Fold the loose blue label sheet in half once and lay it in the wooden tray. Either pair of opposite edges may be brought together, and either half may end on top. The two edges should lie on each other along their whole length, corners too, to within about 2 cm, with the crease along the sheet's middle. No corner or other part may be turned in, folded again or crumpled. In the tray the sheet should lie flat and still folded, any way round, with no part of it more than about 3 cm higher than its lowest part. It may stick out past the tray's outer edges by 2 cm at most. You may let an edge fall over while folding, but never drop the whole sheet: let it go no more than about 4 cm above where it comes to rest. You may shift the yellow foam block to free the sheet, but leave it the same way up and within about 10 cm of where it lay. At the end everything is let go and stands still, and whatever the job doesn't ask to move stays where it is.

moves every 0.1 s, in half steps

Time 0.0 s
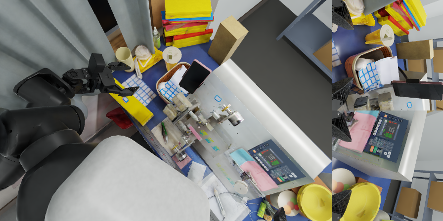C577 R618660198536558573590498457092e519654158 L470660326574557536543502410093e378624233

L500506500499498502490
L497512500497498503490
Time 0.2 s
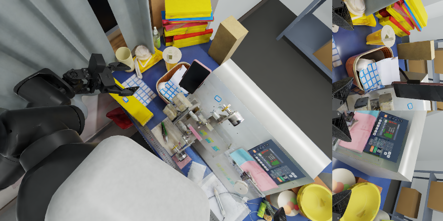C577 R618660198536558573590498457092e519654158 L470661326573558536544501410089e377624233

L497524500494496508482e478488531
L496536502491492511487e476492545
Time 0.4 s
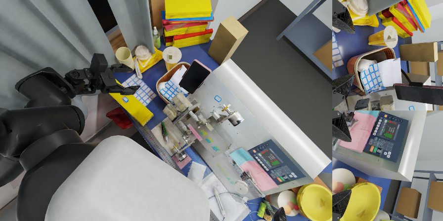C577 R618660198536558573590498457092e519654158 L469663327571560537546501411079e376623236

L490560500485488521482
L490576500481484526487
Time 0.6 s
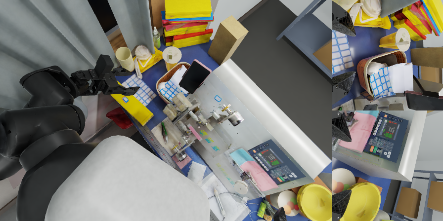C577 R618660198536558573590498457092e519654158 L467671327562569537551499414069e376626242

L500570503483486525482e531562579
L500570503482484522488e547568576
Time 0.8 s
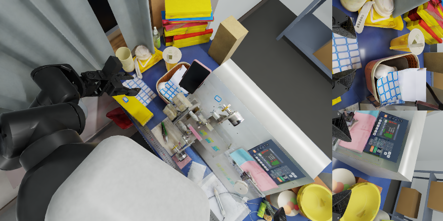C577 R618660198536558573590498457092e519654158 L466679326553577535557499418059e380633250

L497574507481484523483
L499576504481484523488
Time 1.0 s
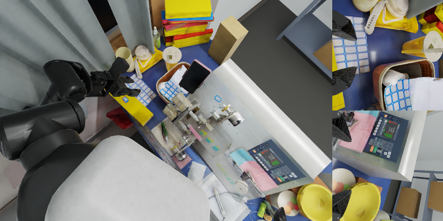C577 R618660198536558573590498457092e519654158 L465687326544584533562498421051e385639257

L501568508484484520492
L485574509481482526500e511504588
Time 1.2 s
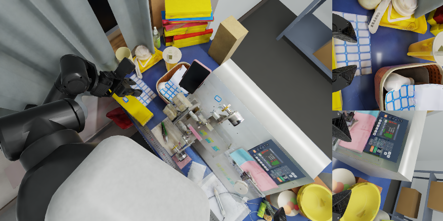C577 R618660198536558573590498457092e519654158 L465693327537588531566499425046e387640264

L487568507481484523500e515504574
L488558506485488519500e512500561
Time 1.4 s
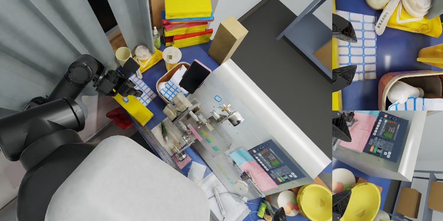C577 R618660198536558573590498457092e519654158 L463699327528592527570500429046e388641270

L495534503492494509500
L501510498
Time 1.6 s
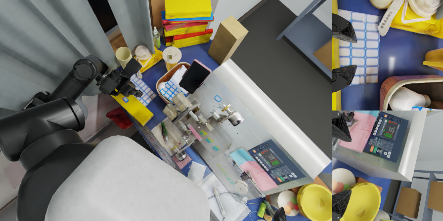C577 R618660198536558573590498457092e519654158 L463702328525593526571500430046e389641273

hold
hold
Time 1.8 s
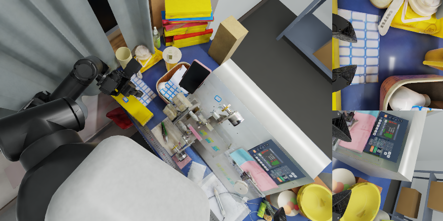C577 R618660198536558573590498457092e519654158 L463702327525593526571500430046e389641273

hold
L500522497
L498546493500502500500
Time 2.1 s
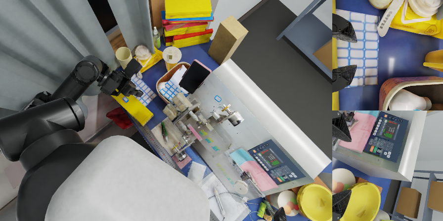C577 R618660198536558573590498457092e519654158 L463705328525593527571501430046e388640272

L498552480e465470502
L495548478497504500500e456458513
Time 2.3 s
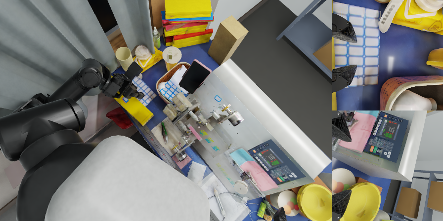C577 R618660198536558573590498457092e519654158 L463709327527593526571500430046e385638272

L480534474497506503500
L479518472
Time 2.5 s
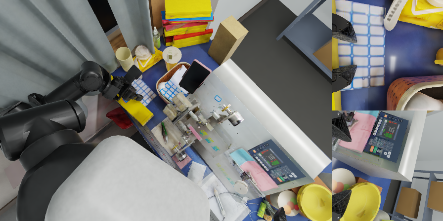C577 R618660198536558573590498457092e519654158 L462712325526593525570500428046e382635272

L479506475
L478502477e469468493
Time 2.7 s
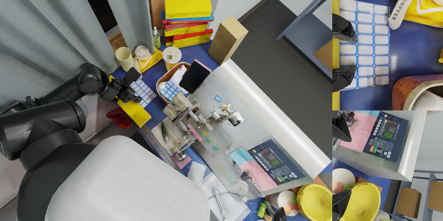C577 R618660198536558573590498457092e519654158 L460712323527593525570499428046e380633270

L478500480e471468497
L477502481
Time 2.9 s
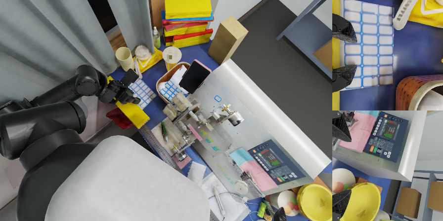C577 R618660198536558573590498457092e519654158 L458713321526593525570500428046e377630270

L492500488
L505496494
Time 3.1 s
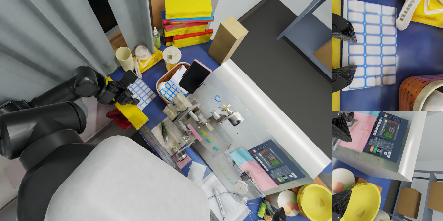C577 R618660198536558573590498457092e519654158 L457712320526593525570500428046e377630269

L537490486
L566486479
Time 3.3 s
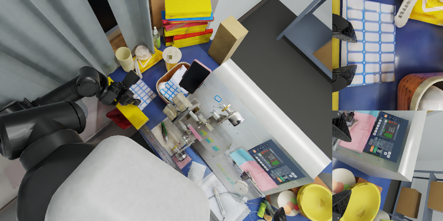C577 R618660198536558573590498457092e519654158 L461711319525594525570501428046e380633270

L584488473e548544523
L582496471e547538525
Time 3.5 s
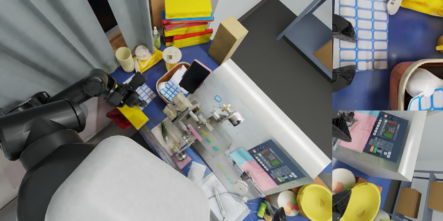C577 R618660198536558573590498457092e519654158 L469710316525593526570501429046e384637272

L559502475
L541502481
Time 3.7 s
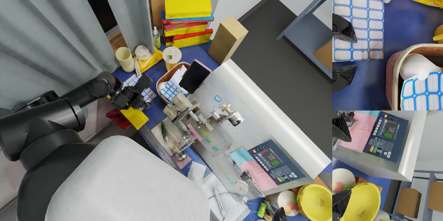C577 R618660198536558573590498457092e519654158 L474711314526593525570500428046e388640273

L519502492
L508502496e501500508
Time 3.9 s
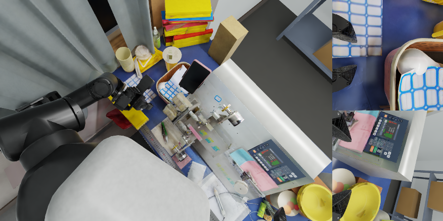C577 R618660198536558573590498457092e519654158 L476711314526593525570500428046e389640273

Le497496507
hold
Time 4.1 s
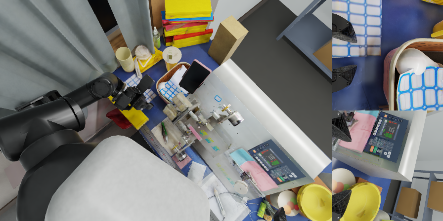C577 R618660198536558573590498457092e519654158 L476711314526593525570500428046e388640274

L498502496
hold
L497504497499500502492
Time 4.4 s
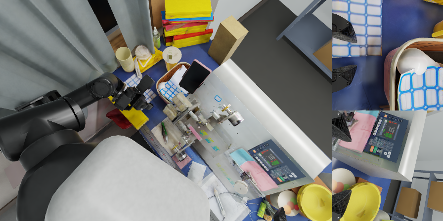C577 R618660198536558573590498457092e519654158 L476711314526593525570500428045e388640274

L497508497499500502492
L497510497500500500494
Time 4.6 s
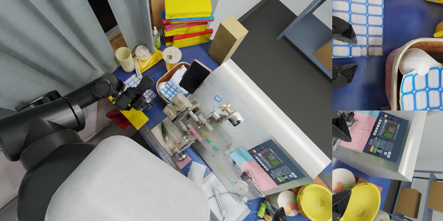C577 R618660198536558573590498457092e519654158 L475712314526593525570500428040e388640274

L497510497
L498508496
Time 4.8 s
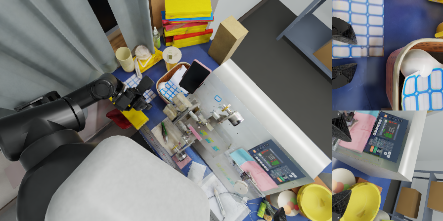C577 R618660198536558573590498457092e519654158 L475713313526593525570500428039e388640274

L500506497
L501506498
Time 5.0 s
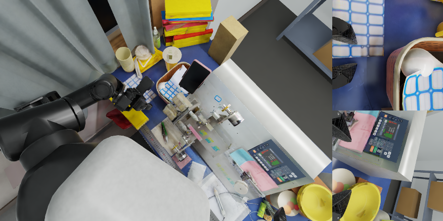C577 R618660198536558573590498457092e519654158 L475713313526593525569500428039e388640273

L500506497
L500506497
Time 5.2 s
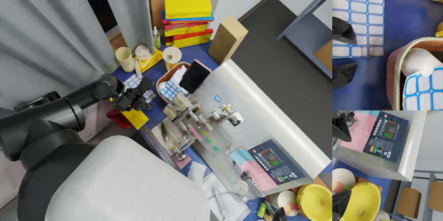C577 R618660198536558573590498457092e519654158 L475713313526593525570500428039e388640273

L500500500
hold
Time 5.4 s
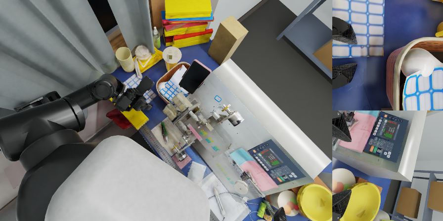C577 R618660198536558573590498457092e519654158 L475713313526593525570500428039e388640273

hold
hold
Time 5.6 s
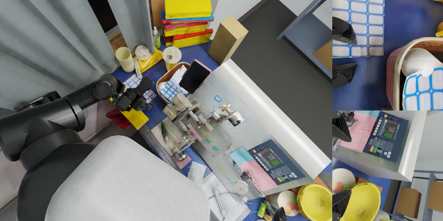C577 R618660198536558573590498457092e519654158 L475713313526593525570500428039e388640273

L500502500500500500461
L500502500500500500461
